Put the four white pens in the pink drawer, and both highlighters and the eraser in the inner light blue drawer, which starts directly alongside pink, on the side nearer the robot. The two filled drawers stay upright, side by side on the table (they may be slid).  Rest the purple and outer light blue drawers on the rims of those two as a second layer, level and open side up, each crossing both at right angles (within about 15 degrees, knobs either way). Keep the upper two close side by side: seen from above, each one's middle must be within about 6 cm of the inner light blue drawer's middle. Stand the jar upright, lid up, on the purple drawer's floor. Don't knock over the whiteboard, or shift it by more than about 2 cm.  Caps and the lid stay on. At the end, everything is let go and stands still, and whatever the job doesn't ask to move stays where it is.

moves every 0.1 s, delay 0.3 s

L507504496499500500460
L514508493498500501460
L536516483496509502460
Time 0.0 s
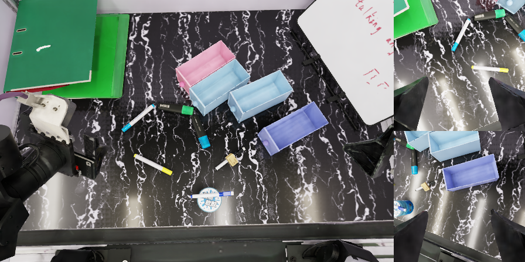C574 R580623282461561569592526528084 L443634285527562573594500465085

L553521475493518504486
L563524471491527506490
L563525470490531507500
L560528471489533510500
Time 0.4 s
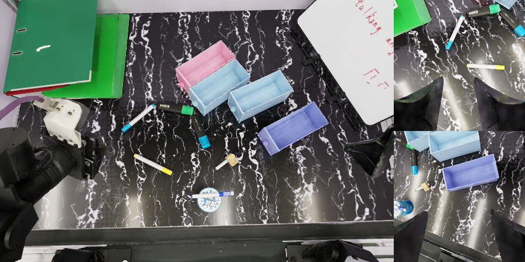C574 R580623282461561569592526528084 L449637282531565570591501459038

L558527472489535512500
L558522472491538513500
L559516473494539513500
L561514473495540512500
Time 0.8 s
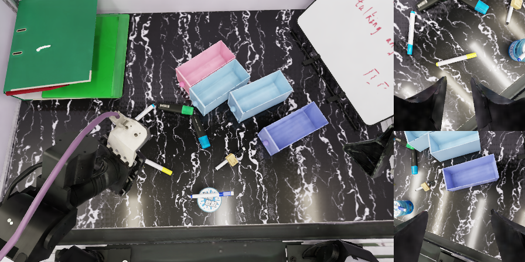C574 R580623282461561569592526528084 L470646274545575549573500432033

L563515471496540512500
L564517471496536511500
L565517471497533510500
L552513474498524507500
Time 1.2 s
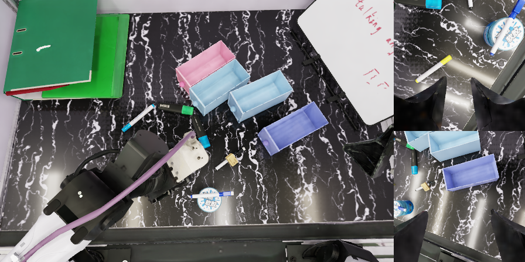C574 R580623282461561569592526528084 L488653266547585524543501410033

L540509479499517504500
L520503486499509502500
L509498493500505500500
L504496497500503500500
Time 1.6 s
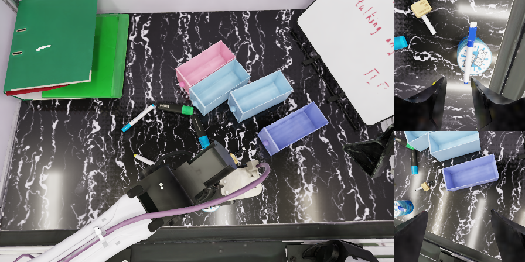C574 R580623282461561569592526528084 L507660259542591506513501401033

L502496497
L502496498
L502496497
L502497497
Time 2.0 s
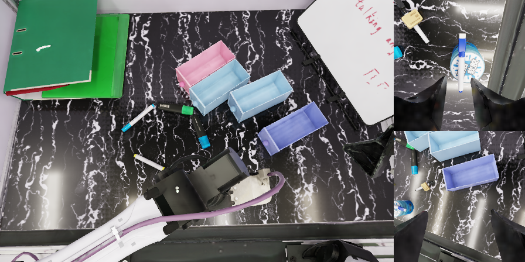C574 R580623282461561569592526528084 L510661257541591504509500400033

L502499497
L501500497
hold
hold
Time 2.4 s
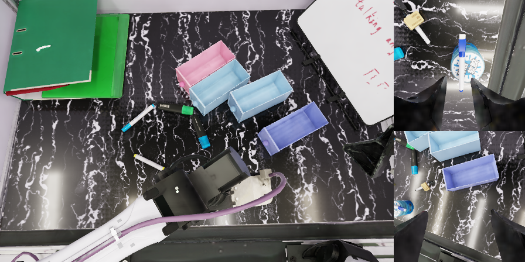C574 R580623282461561569592526528084 L511660257541591504508501400033

hold
hold
L505508501500499498500
L508516503501499497500
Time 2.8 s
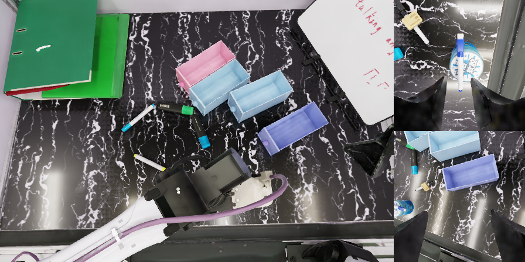C574 R580623282461561569592526528084 L511660257541591504507501400033

L506526502
L502535500499499500500
L499531498
L500524499
L501514500
L502508500
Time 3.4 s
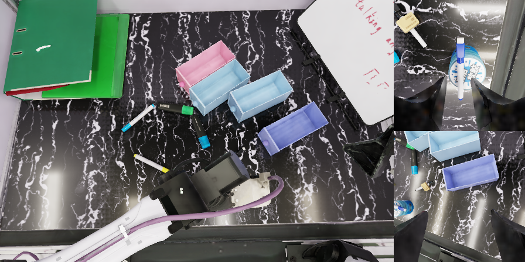C574 R580623282461561569592526528084 L511666257540591503507501400033

L502504500
L501504499
L500504499
L499504499
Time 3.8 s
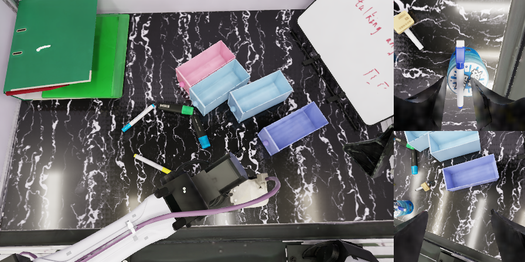C574 R580623282461561569592526528084 L511670257540591503507501400033

L499503499499499500468
L499502499499499500468
L500500500500499500480
L500500500500499500492
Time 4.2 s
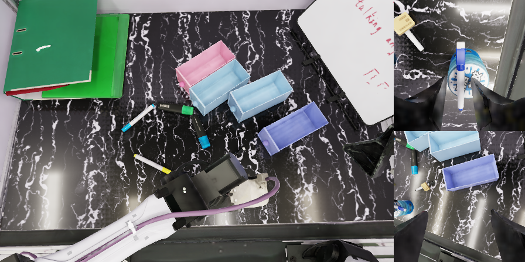C574 R580623282461561569592526528084 L511671257541591503507501400021

L499500500500499500492
L499500500500499500492
L498491500499500500492
L496481500498501500492
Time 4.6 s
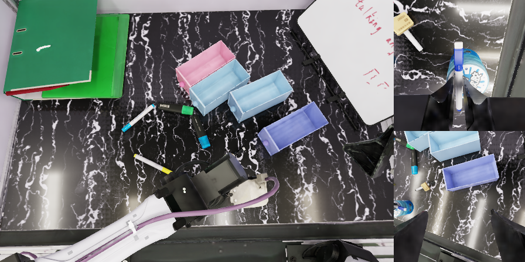C574 R580623282461561569592526528084 L511671257541591503507501400009

L498471522499497497492
L500461545500494493492
L501461572502489489492
L498471586502488489492
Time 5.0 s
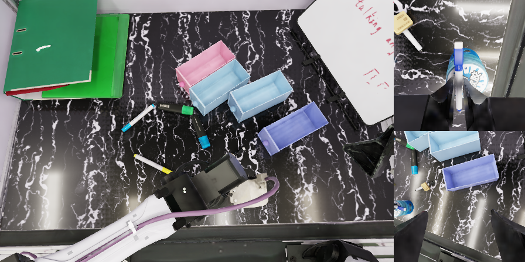C574 R580623282461561569592526528084 L511670257541591503508500400009

L495485588501488490492
L496490587501489490492
L497490587502489489492
L500487590504489488492
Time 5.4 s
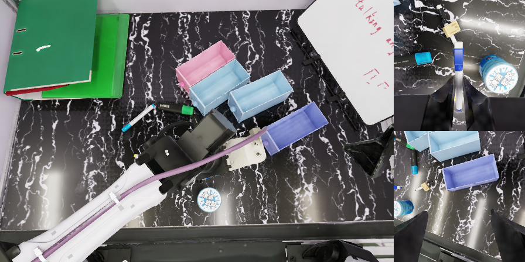C574 R580623282461561569592526528084 L511659278549586512523500403009

L501487592506489488492
L500489593506488488492
L499493592506488488492
L498495591506487488492
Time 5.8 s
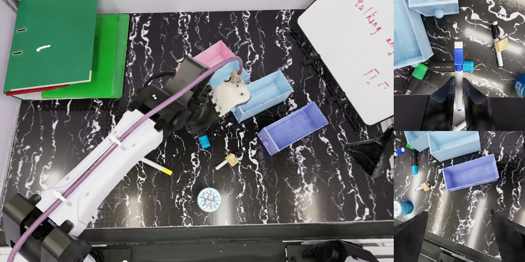C574 R580623282461561569592526528084 L508659305554582521538498408009

L498497581507488489492
L499497572507490490492
L499499550505493492492
L500499537504496494492
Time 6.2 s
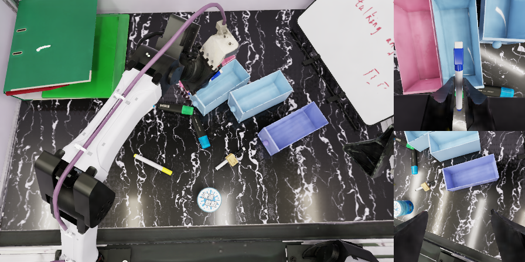C574 R580623282461561569592526528084 L507660337557574535552500415009

L498499518502498496492
L499495511502499497492
L498494506
L498493505
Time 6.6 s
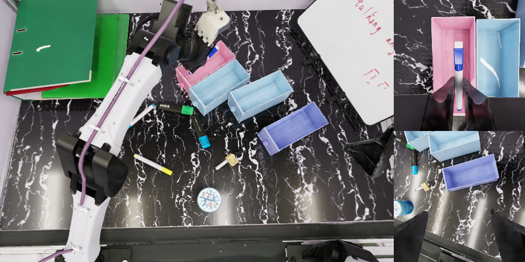C574 R580623282461561569592526528084 L506662349558570541557500418009

L498493506
L498493505
L499493505
L499494505
L498494505
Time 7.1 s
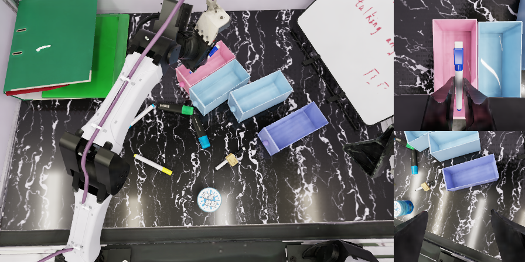C574 R580623282461561569592526528084 L506663350559570541558500418009

L499495504
L500497502
hold
L501502499
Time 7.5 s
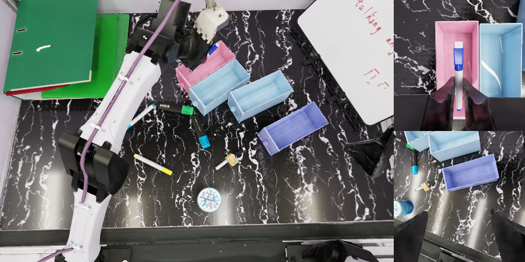C574 R580623282461561569592526528084 L506661351560568542558500418009

L501503499
L500502499
L500503499
L500502499
L500502499
L500502499
L500502499
L500502499
R498506503500503498460 L502506506503500499492
R496513507499506497460 L505511512506499498492
R479528507495501494460 L503533508504499499492
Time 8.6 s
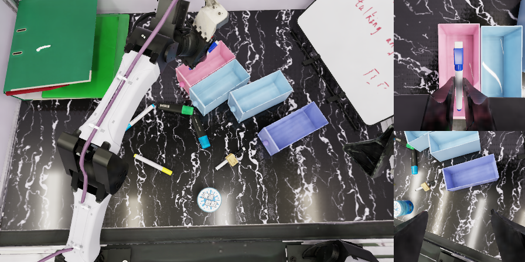C574 R580623282461561569592526528084 L506660351560568543558500419009

R462538506492496492489 L500547502501499500492
R451545507487490488493 L498543499500499501492
R449549507484489486500 L498526500501499500492
R451550510482489483500 L501502506505499498514
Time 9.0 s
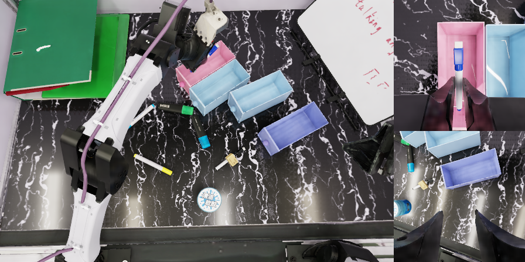C574 R576629282463566566593524528038 L506669352560568543558500418009

R453552509481489481500 L501495507505499498508
R453550508482488479500 L500494504503499499506
R453544509484488478500 L500492503
R452536512487489479500 L497487496499499501500
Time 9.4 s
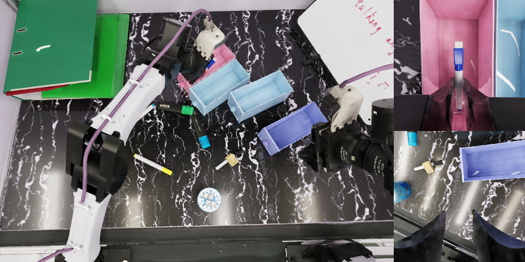C574 R558645281463582544589518541034 L506681351559569541558499419014

R451534511488489480500 L495481490496499502500
R451535510490491482500 L496461494498499502500
R450535509491492484500 L498440500501499500500
R460528506494494488500 L496434502505499499500
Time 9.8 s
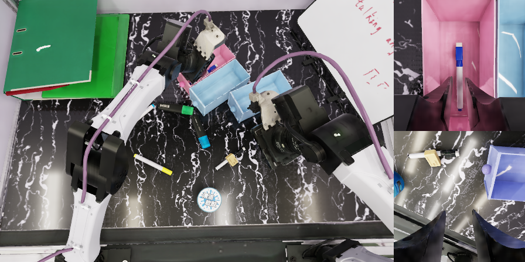C574 R541662282477595519584510553034 L506681351559569541558499419016

R470520504497497491500 L492445496504499500500
R486506501500499495500 L480468478499498503500
R494496502501501497500 L473474469498498504500
R497493502 L458477456498497506519
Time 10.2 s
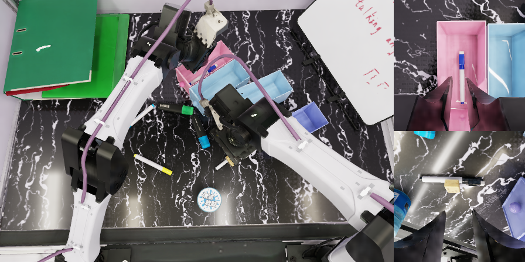C574 R526675284490599506579504562034 L507667353560566544558501419016

R498493502 L447474452500495506519
R498494501 L437483451501494507514
R499495500 L432492454502494508500
R499496500 L430508463502494509500
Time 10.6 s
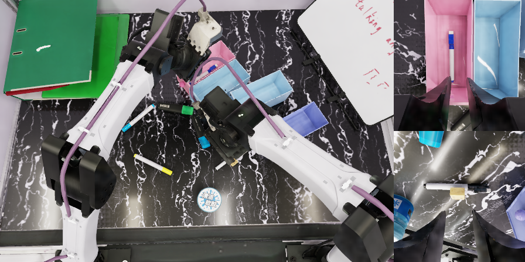C574 R524677284492600506579502562034 L500665341558572539559497419027

R499498499 L429521468501495511500
L430532477500495510500
L431538482499495510500
L444530487499496508500
